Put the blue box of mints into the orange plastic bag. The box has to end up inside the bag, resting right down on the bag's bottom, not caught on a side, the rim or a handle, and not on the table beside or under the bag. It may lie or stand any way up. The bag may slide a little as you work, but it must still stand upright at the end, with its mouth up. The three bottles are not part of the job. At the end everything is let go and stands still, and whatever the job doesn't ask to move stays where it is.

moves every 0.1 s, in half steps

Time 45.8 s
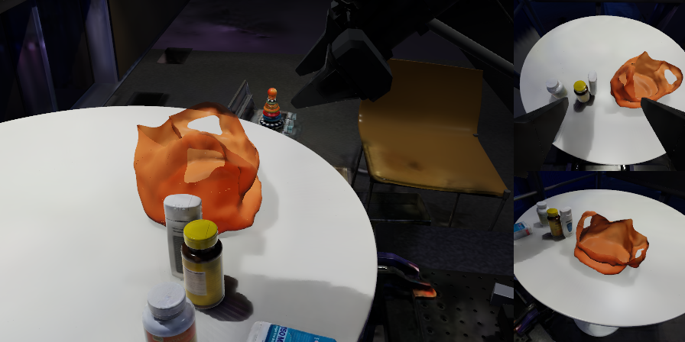C531 R508554382426566511512498599086

R501508491
R503518485499502497500
R507538464498504492500
R509552451496506488500
R513574429495508485500
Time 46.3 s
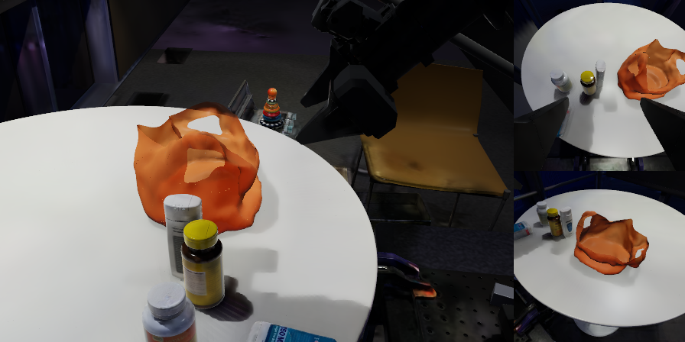C531 R510563374431571511514498599086

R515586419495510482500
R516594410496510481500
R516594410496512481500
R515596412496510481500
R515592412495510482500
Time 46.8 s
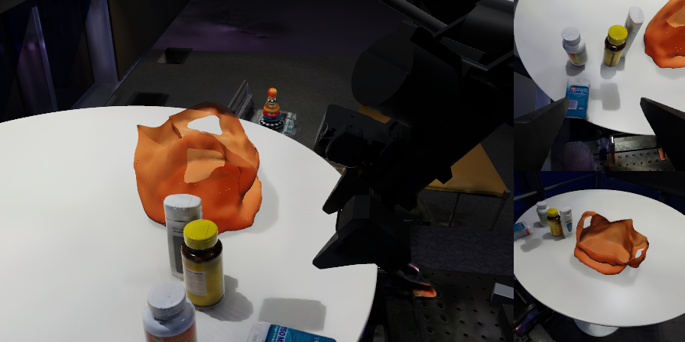C531 R514586351444582514523498597086

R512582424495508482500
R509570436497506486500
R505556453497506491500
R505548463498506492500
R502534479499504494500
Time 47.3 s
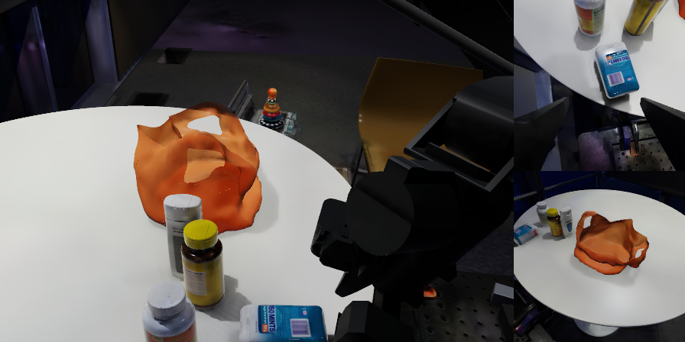C531 R516601338454587515528498596086

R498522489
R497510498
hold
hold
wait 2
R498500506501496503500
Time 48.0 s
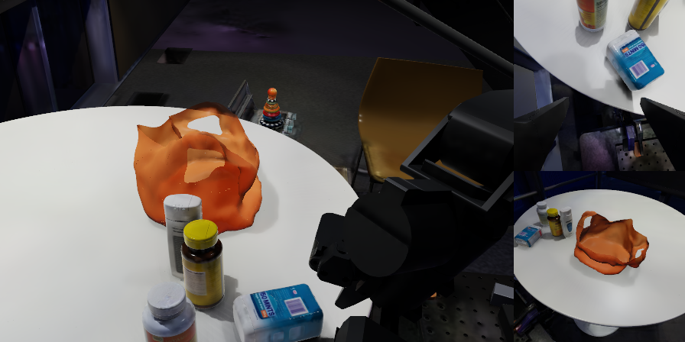C531 R516603338454587515528498596086

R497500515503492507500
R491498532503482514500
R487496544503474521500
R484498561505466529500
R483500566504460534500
